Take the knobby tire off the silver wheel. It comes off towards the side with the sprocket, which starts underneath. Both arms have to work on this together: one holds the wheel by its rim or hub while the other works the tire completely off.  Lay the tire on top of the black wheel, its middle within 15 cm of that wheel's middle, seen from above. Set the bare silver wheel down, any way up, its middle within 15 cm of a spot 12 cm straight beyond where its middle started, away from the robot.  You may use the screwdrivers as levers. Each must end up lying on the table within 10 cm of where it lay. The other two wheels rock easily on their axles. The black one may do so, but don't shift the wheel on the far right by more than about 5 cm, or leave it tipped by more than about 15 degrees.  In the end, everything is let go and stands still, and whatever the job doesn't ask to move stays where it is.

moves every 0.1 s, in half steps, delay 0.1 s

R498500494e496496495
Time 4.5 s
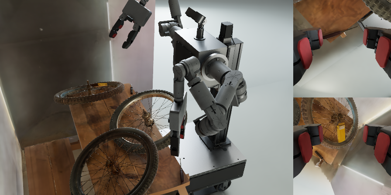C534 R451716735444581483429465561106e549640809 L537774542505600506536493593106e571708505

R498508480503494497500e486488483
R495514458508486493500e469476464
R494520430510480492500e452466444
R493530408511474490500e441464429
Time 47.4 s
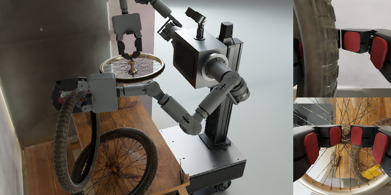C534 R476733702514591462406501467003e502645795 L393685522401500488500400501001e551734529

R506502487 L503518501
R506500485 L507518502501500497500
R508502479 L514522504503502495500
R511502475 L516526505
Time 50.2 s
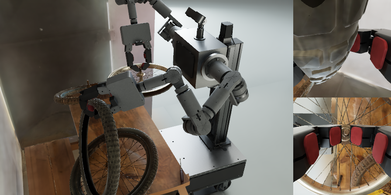C534 R490737670514592462406501466003e501639775 L421706532407536500464407491001e558724517

R508504480 L521514506502502493500
R508504480 L521514506502500493500
R510504478 L520516508502500493500e495500504
R511504475 L521516508504502492500e495500504
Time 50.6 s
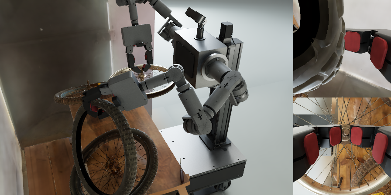C534 R492738666514592462406501466003e501638772 L425709533408540501460409489001e559722516

R511506475 L521516508504504492500
R508504485 L514512504
R506504485 L515512506503500495500
R508504480 L519516506504500492500
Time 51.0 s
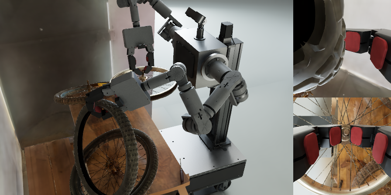C534 R494739662514592462406501466003e502638768 L429711534410544504456411488001e558722516

R508504480 L519516506502502493500
R510506480 L521516508501502491500
R510506478 L523518507503502491500
R510506478 L521518508504502492500e494500506
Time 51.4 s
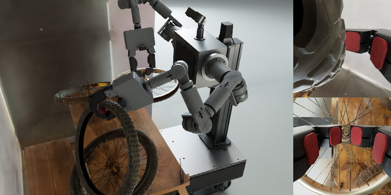C534 R496740658514592462406501466003e502638765 L433714536413549505451414487001e558720516

R506504487 L514512504e492504509
R506508485 L514512504501502496500
R508510480e508496480 L519516506502502493500
R511512477e510496478 L520516508504502492500
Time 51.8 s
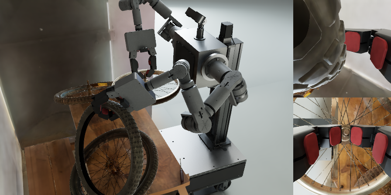C534 R497741655514591462406501467003e502638763 L436716537415552507448416485001e558720516

R510514480 L521516508504502492500
R509514482 L521518508501500491500
R509514482 L519516506501500491500
R509514482 L521516506502502493500
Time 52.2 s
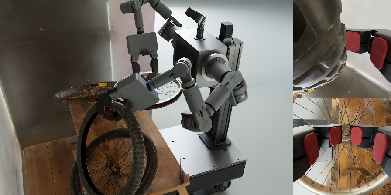C534 R500744650514592462406501466003e503638758 L441720538418557509442420484001e558718516

R508516485 L521518508504502492500e494502506
R508516485 L521518508504500492500e490502509
R505510490 L515512506
R505512490 L514512504500500494500
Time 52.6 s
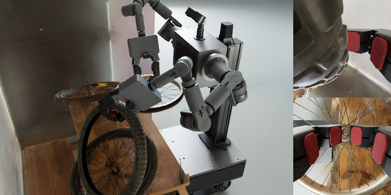C534 R502747647514592462406501466003e503638755 L445723540421561510438423483001e557718517

R506518487 L519516506501502491500
R506518487 L519516506502502493500
R505520490 L521518506502500493500
R504522492 L521518506502500493500
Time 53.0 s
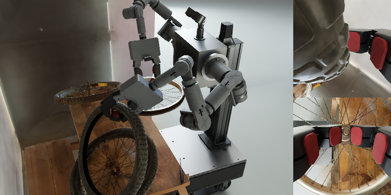C534 R504751645514592462406501466003e502639753 L449726541424564512435426482001e557717517

R502524493 L521520508501500491500
R500514494 L515512506500500494500
R501516496 L514512504501500496500
R501524497 L520516504502500493500e492502509
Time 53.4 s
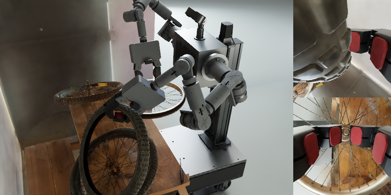C534 R504755644514592462406501466003e501639752 L452729542427567512432429481001e557716517

R499526498 L521518506501500491500e489500510
R497524499 L519518506501500491500
R497524499 L521518506501500491500
R499526498 L523520505501500491500
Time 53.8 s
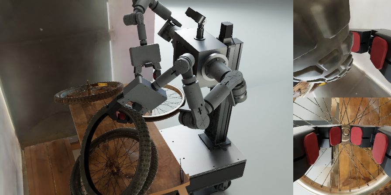C534 R505760643514592462406501466003e500641751 L457732543431571513428434480001e556716518

R499516498 L514512504
R499516498 L514512504501500496500
R499522498 L518518505502500493500
R500524500 L520518504501500491500
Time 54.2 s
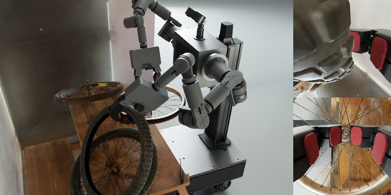C534 R505764643514591462406501467003e499642750 L460735544434574513425437479001e555715518

R497524499 L520518504501500491500
R497526499 L521518506502500493500e492504509
R499526498 L521518506502500493500e492506509
R499524498 L520518504501500491500
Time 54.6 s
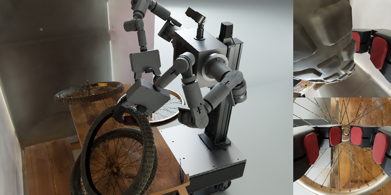C534 R505769643514591462406501467003e497643749 L464738545439578514421442478001e555715519

R499524498 L520520504501500491500
R499524498 L523520505499500492500
R500516500 L514512504
R497516497500502500498 L513512502501500496500
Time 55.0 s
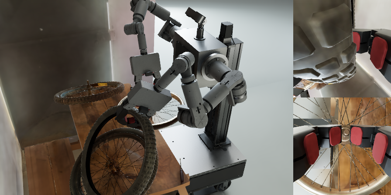C534 R505774643514591462406501467003e495645747 L468742546443581514418447478001e554715519

R491520492502504499498 L520518504502500493500
R489520491501506497498 L520518504502500493500
R489518491501508497498 L521518506500500494500e511496488
R487516492501510497498 L521518506500500494500e512496486
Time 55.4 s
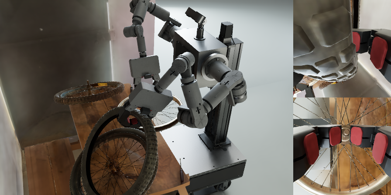C534 R503778641514592462405502469003e494647745 L472745547446583515416450477001e554716519

R486516490501510496498 L520518504500500494500
R484514490502512493498 L520518504500500494500
R480512492502516493498 L521520506501500491500
R481512494502518493498 L521520506501498491500
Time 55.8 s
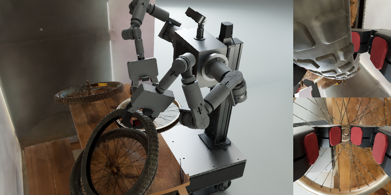C534 R500781639514592462403506478003e493649743 L476749548450585516414454477001e556716518

R484508495504518492498 L520518504e511498488
R484506497503520491498 L518516505499500496500e514498485
R487506498503522491498 L518518503500500494500
R485506499503524491498 L518518503500500494500
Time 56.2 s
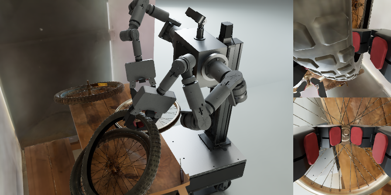C534 R497783639514592462401512492003e492650741 L480753549454587515412458476001e557716516

R485504499503524491498 L518516505498500494500
R485504499503524491498 L516514505498500494500
R486504496503524491498 L516514503501500496500e511496490
R486502496504524488498 L516516503501500496500e515496487
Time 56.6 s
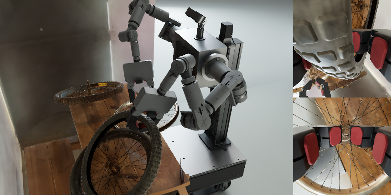C534 R494784638514592462402519510003e492650740 L483755550457589515411461476001e557716516

R487502498504524488498 L516516503500500494500
R485504499503524491498 L516514503
R484504497503522491498 L516514503499500496500
R484502497503522491498 L516514503498500494500
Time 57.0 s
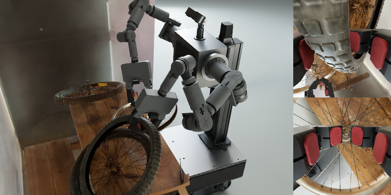C534 R491784638514591462407526528003e492651738 L486758551460590515410464475001e559716515

R491502499503514495498 L509508501
R493500498 L509508501e508496491
R488500496 L511510503499498498500e510496491
R487500494 L511510503501498496500
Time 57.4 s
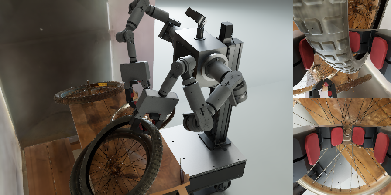C534 R488785637514592462411528536003e492652737 L488760551462591514409466475001e559716514

R488500496 L511510503
R490500495 L509510503499500496500
R492500494 L509510501
R492500496 L506506500
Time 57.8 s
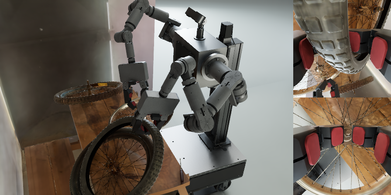C534 R486784636514592462411528536003e492653736 L490762552464592513409468475001e560716514

R493500498 L507506502
R493500498 L507506502499500498500
R492500496 L506506500e504492494
R494502496 L506506500501500496500e506492494
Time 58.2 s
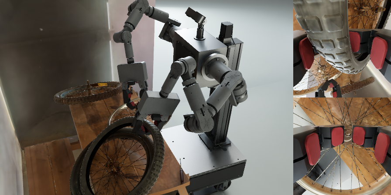C534 R485784635514592462411528536003e491654736 L491763552465593513408469475001e560717514

R495502497 L506506500
R497500499 L505504503
R497500499 L504504501
R496500499 L504504501
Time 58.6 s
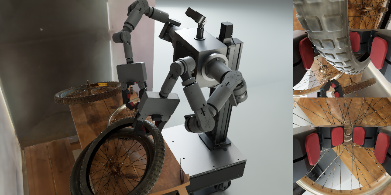C534 R484784634514592462411528536003e491655735 L492764552466593513408470475001e560716513

R495500497 L504504501
R495500497 L504504501
R497500497 L504504501499500498500
R497500499 L504504501
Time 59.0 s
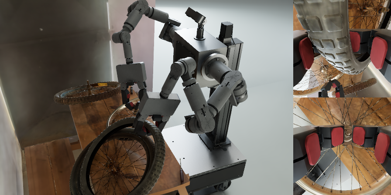C534 R483784634514592462411528536003e491655734 L493765552466593513408470475001e561717513

R496500499 L504504501
R495500497 L504504501
R495500497 L506504500499500498500
L504502501
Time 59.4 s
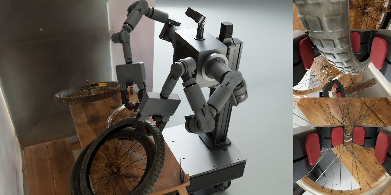C534 R482784633514592462411528536003e490655734 L494766552467593513408471475001e561717513

hold
hold
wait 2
R500500500500500500540 L504502501499500498540
R500500500500500500540 L507502502499500498540
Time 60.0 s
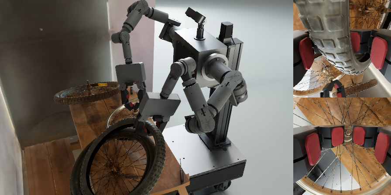C534 R482784633514592462411528536013e490656734 L494766553468594513408472475015e561717513

R500500500500500500540 L509500503500500500540
R501502502500500500540 L511500503500500500540
R498494501500500500540 L514500504500500500540
R494486500500500500525 L516500503500500500527e515494487
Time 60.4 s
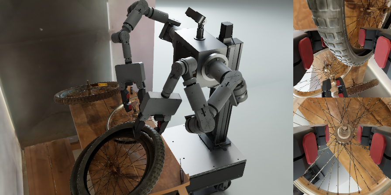C534 R481784632513591462411528536090e490655734 L496766554468594513407472475089e561717513

R494482500500500500511 L516500503500500500511e517492486
R494480500 L514500504
R494478500 L512494504
R494478500 L511492503
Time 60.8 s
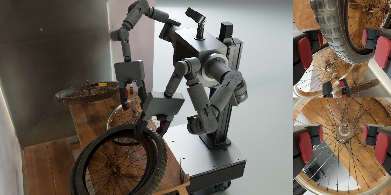C534 R480780632513591462411528536106e491655734 L499766554468594513407472474106e563715511

R491480499 L509486501501500502500
R492480501 L506480500e515482487
R494480500 L503476497501500504500e515478487
R494480500 L501474497
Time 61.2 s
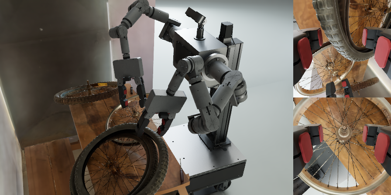C534 R478775632513591461411528536106e492654735 L501762554467593513408471474106e565713510

R494480500 L501474496501500502500
R494480502 L500474494501500504500
R494480502 L499474492
R494480500 L501476491501502502500
